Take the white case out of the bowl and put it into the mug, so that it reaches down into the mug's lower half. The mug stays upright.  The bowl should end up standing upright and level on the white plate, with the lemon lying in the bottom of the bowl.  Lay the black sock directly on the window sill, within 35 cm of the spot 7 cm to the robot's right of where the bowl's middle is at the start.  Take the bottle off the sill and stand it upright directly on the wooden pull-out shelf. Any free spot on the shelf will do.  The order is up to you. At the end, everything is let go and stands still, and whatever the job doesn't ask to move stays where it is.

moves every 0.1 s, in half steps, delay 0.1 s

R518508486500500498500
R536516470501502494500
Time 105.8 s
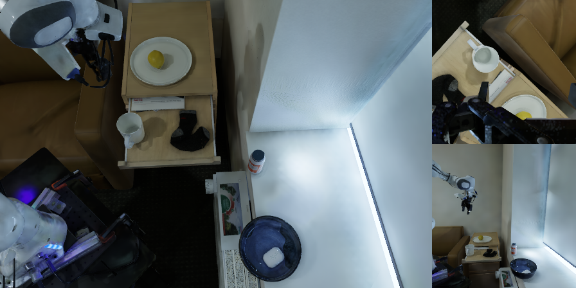C563 R417658387476596516430471565089e363581280

R571532442499504490500
R602544415500504484500
R623554396500506480500
R630558384501506478500
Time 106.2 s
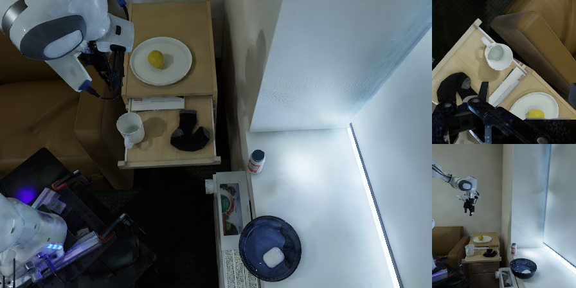C563 R427663380480597515430475567089e363581280

R629558380501506476500
R627556380501504476500
R627556380501504476500
R627556382501504476500
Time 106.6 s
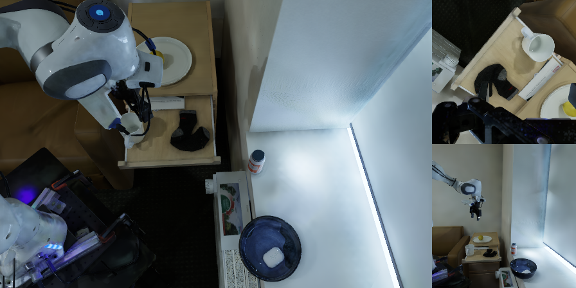C563 R447672364490598516431482570089e362581279

R628558382499504478500
R632562385497504477500
R634564385497504477500
R638566387497504477500
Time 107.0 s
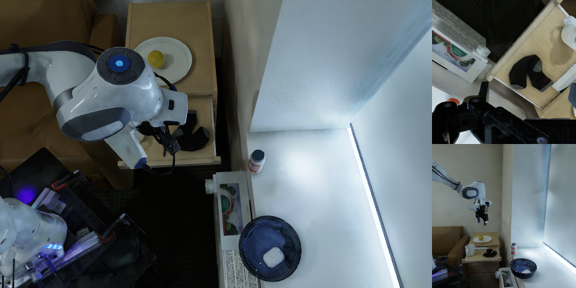C563 R466680346502599517433489573089e364581280

R638566385497504477500
R640566385494504479500
R640564383492504479500
R644562384492504479500
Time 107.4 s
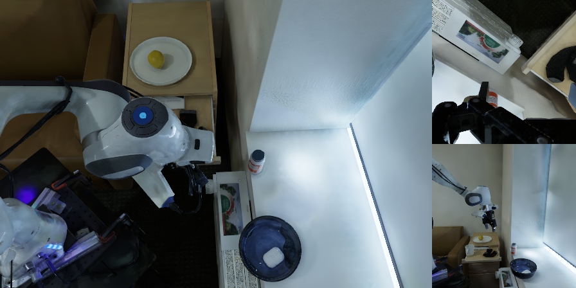C563 R485690330514598516435496576089e373579285

R648562386494504479500
R652564387496504479500
R654568387494506479500
R654572389492506479500
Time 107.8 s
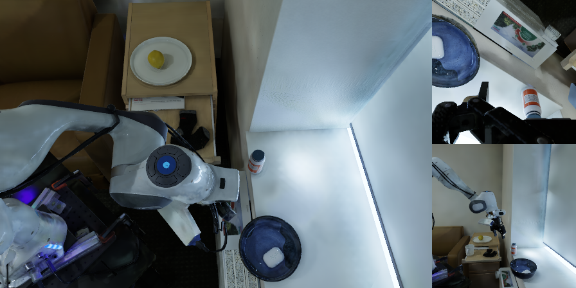C563 R504699313524596516438503578089e386580293

R651580395490504479500
R647586396490504481500
R634588407492504483500
R620588417494504483500
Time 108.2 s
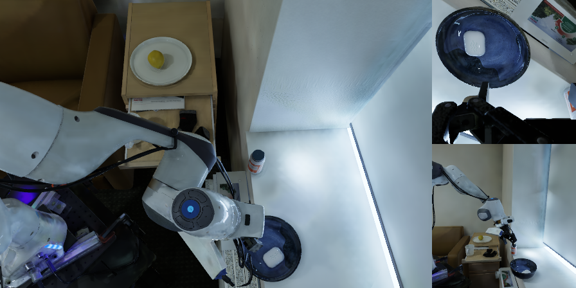C563 R522709297534593513442510581089e404586304

R602578435494502485500
R589568448496502485500
R571550464497500488500
R557536474499500490500
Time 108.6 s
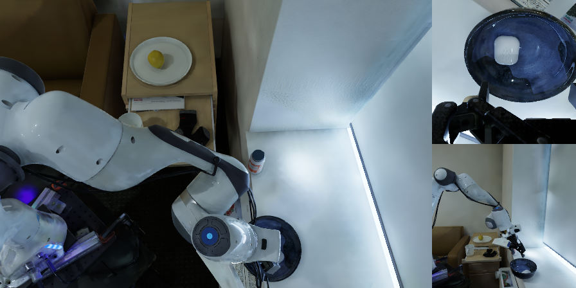C563 R534722288539591510444515581089e420595308

R542518485499500492500
R531504492499500494500
R523496497499500494500
R518494498501500494500
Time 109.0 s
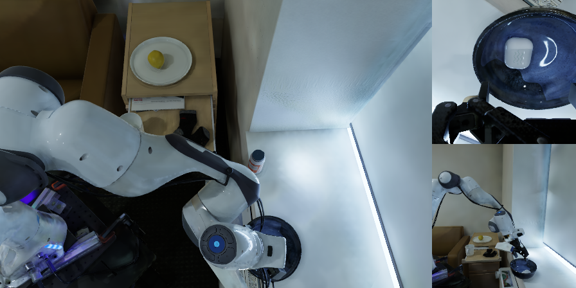C563 R537726285541591509444517581089e425599308

R516494498
R515494496
R513496495
R509498495
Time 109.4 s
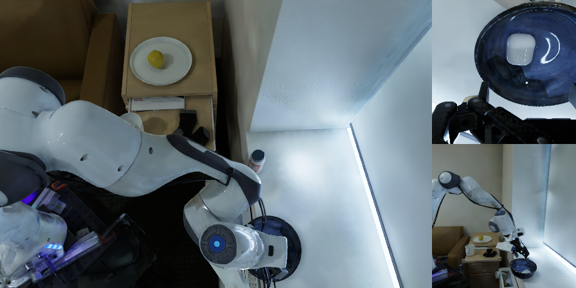C563 R539725286542590510445517582089e425600308

R504500498
hold
hold
hold
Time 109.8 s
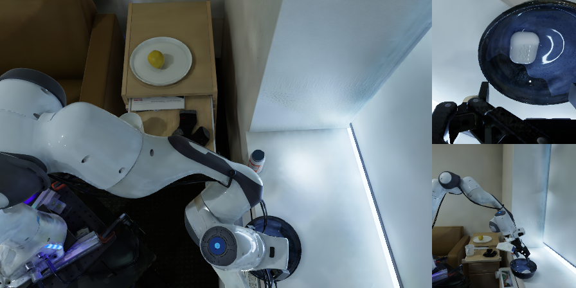C563 R540725285543590510445518582089e426600307

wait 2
R504522498500498498470
R512542497502498498470
R517570496502496496473
R521588492502496496484
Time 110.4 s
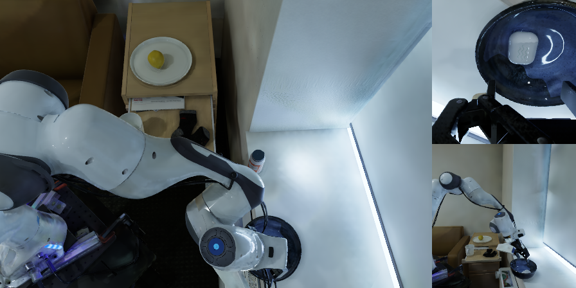C563 R540728286544589511444517581070e427602307

R519590492500498498494
R517586494
R514570498
R514556500
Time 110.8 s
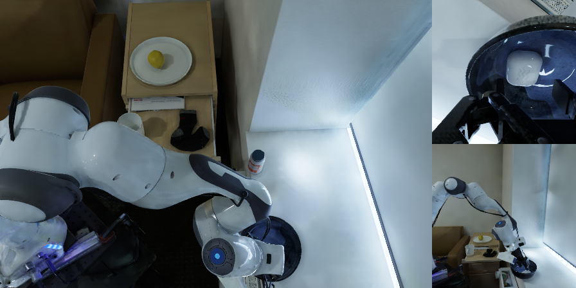C563 R541741285544589512444517581059e434608305

R512542499
R512530499
R510518497
R508506497
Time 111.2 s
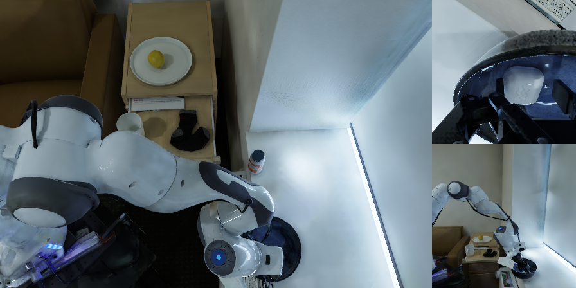C563 R542748285544589512444517581059e438613304

R506500499
R506496499
R504496500
R504496500
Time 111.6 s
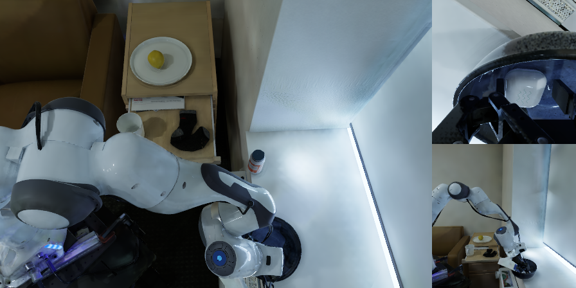C563 R542749285544589512444517581059e438614304

R502498500500500498460
R500498500500500500460
R500500498500500500460
R500500498500500500460
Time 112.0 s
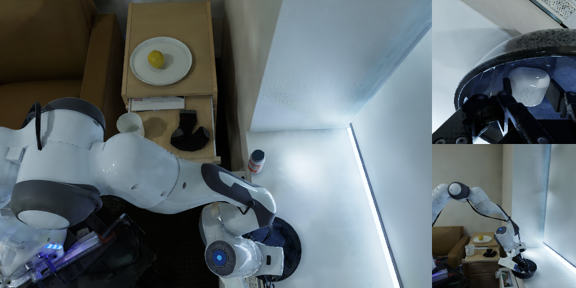C563 R543748285545588512444518581045e438614304

R500500500500500500460
R500500500500500500460
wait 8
R500476500
R500452500
R498410502
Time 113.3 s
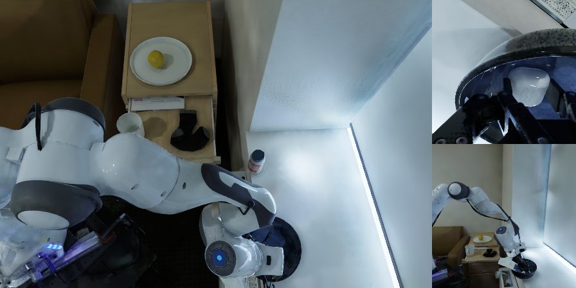C563 R543748285545588512444518581044e438614304

R494374501
R472354519
R445348540504500504490
R401376575501492512490
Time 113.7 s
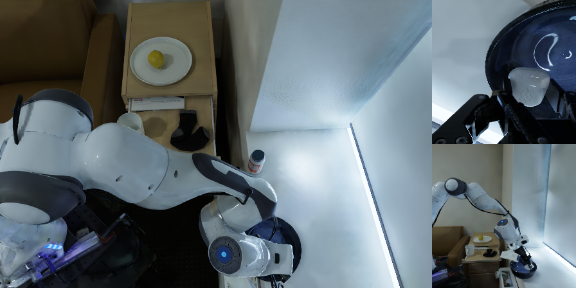C563 R547733283548587510444522580044e433607305

R367406601498486518490
R339446624495480522490
R322476632493480523490
R316492632491478521490
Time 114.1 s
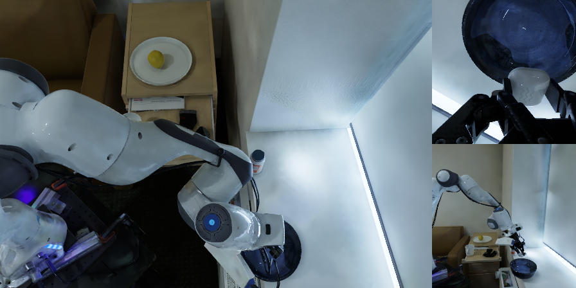C563 R536720297543590510437522574044e419595309

R318496624490480521490
R321496622490480519490
R323494618490480519490
R325494619492480517490
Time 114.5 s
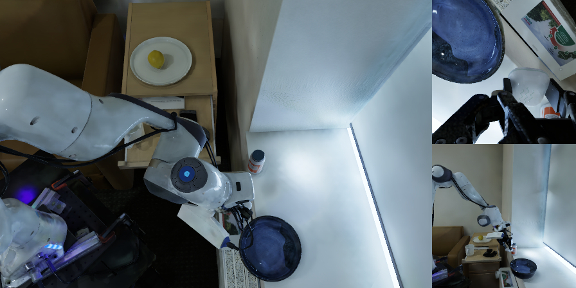C563 R515720317533594508426521564044e406588311

R325496619492480517490
R325496619494482517490
R325498617494482519490
R328498613491482521490
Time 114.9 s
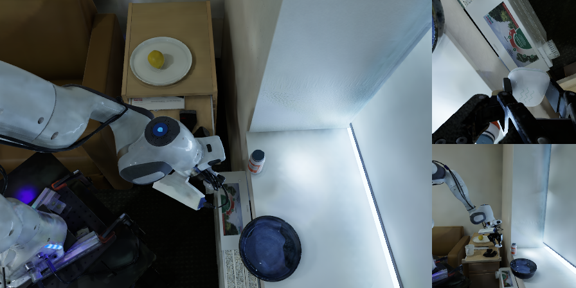C563 R494720337527596505417521552044e396583308

R332496609490482521490
R334498610488482521490
R336500608486482520490
R341506604484482520490
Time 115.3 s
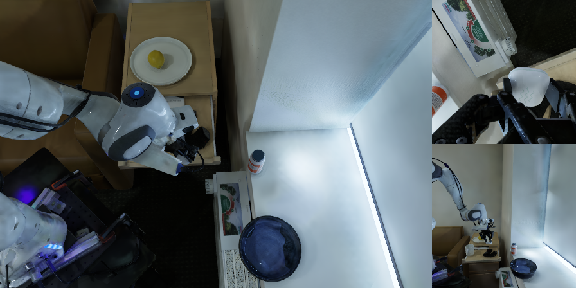C563 R473720356518598503410515540044e390581306

R343510601482482518490
R350518599482482518490
R355522600482482518490
R364532599482484518490
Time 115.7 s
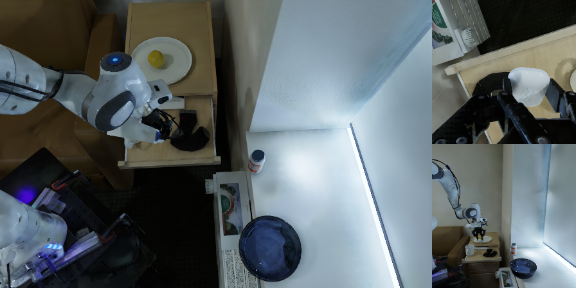C563 R451722375511599499404510527044e386581309

R372544596480484518490
R387550586478486516490
R401554575478488514490
R423550559481490510490
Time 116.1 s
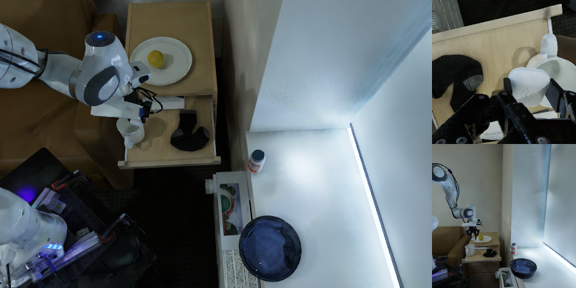C563 R432726391504600495401504515044e385583319

R436544547483494508490
R454534529485496508490
R464526518487500507490
R477514503489502505490
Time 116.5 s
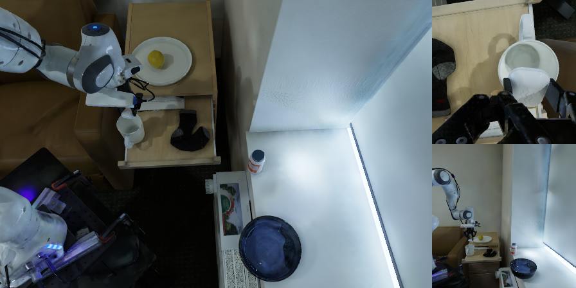C563 R423732400501600491400501509044e385586329

R487508492490502503490
R489502487490502503490
R492500483492504503490
R490500483492504503490
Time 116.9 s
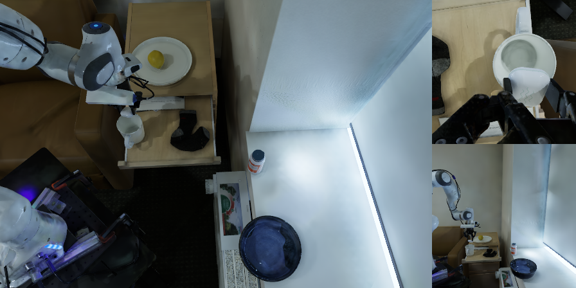C563 R421734402500599490400501508044e385587332

R490500483492504503490
R492500485494502501490
R495498491
R499498494
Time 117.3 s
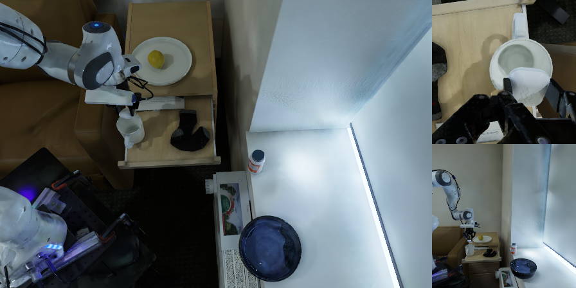C563 R420734401499599487400500508044e385587332

R502498496
R502498496
hold
hold
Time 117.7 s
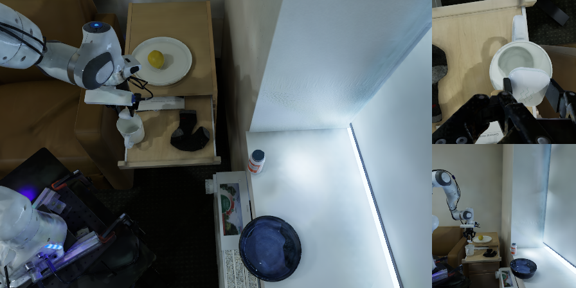C563 R420734400499599486400500509044e385587332

hold
hold
R499516494
R499532488
R499550488
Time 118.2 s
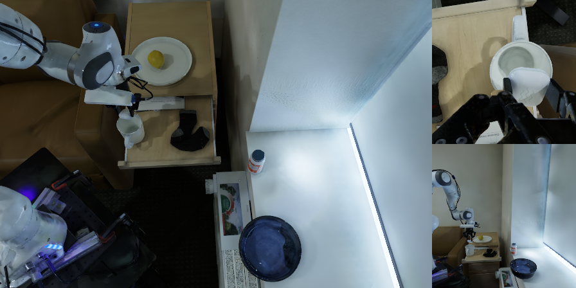C563 R420734400499599486400500509044e385588332

R501566492
R502572496
R504574500
R504568502
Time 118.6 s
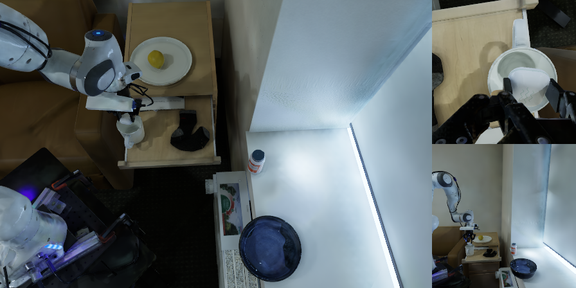C563 R420741398499599485400500510044e386590336

R504562504
R503558508
R503556510
R503550512
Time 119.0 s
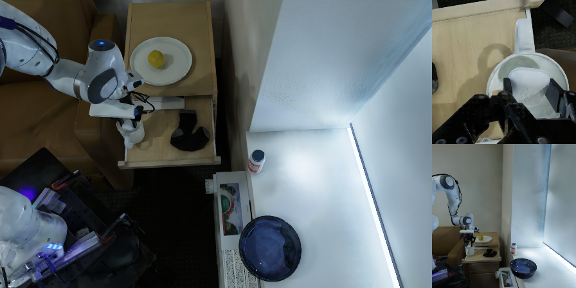C563 R420748397499599485401501511044e387593341

R503546512
R503536512
R503526512
R503518512
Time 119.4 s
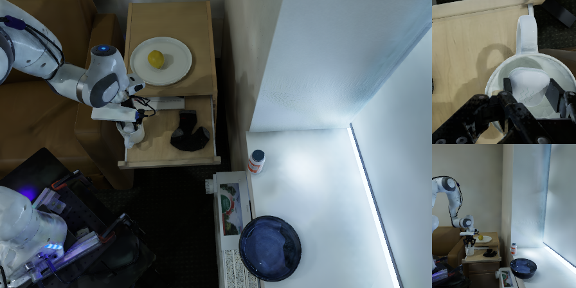C563 R420753397500599484401501511044e388596345

R501514512
R501512510
R501510508
R502508504502498502514
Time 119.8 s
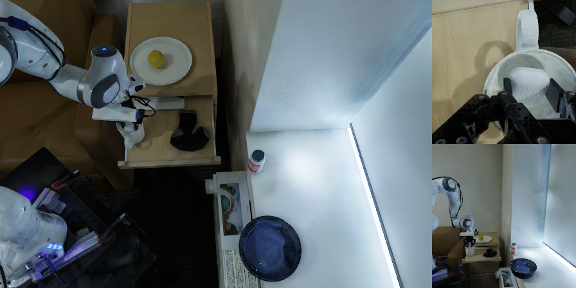C563 R420754398499599486401501510044e388597345

R502506502500498502506
R502502502500500500506
hold
hold
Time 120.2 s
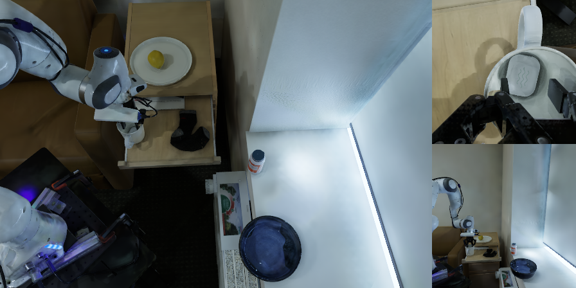C563 R420755399499599486400500509050e389597346

hold
hold
hold
hold
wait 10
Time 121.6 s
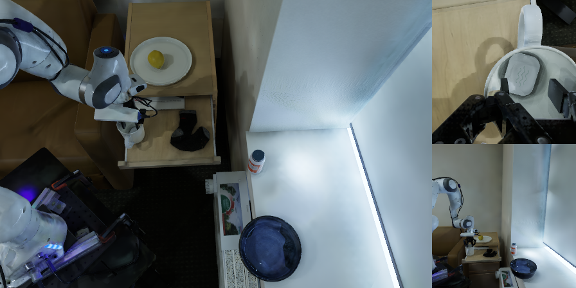C563 R420755399499599486400500510050e389597346

hold
hold
hold
hold
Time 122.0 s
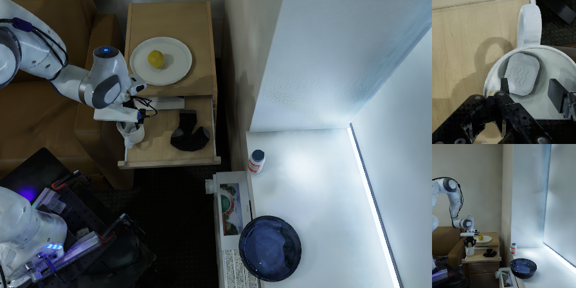C563 R420755399499599486400500510050e389597346

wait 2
R498484498
R498470498
R498454498
R498440498
R498422496
R497412492
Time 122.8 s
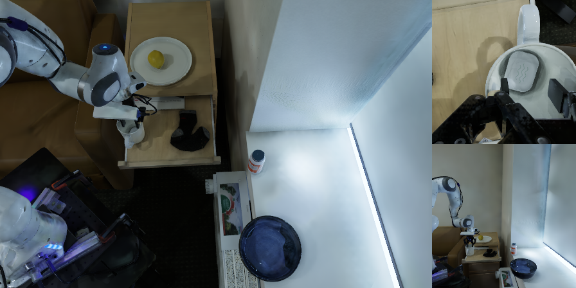C563 R421752400499599486401500510050e388595344

R498388500500492502500
R501370508502484500500
R509380557504476500500
R516396601506470501500
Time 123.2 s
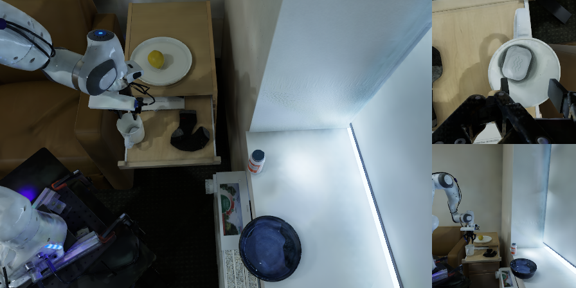C563 R421739402499599487400500508050e386590337

R524436642506464501500
R529472666504462502500
R531502681504462502539
R534524689504462504539
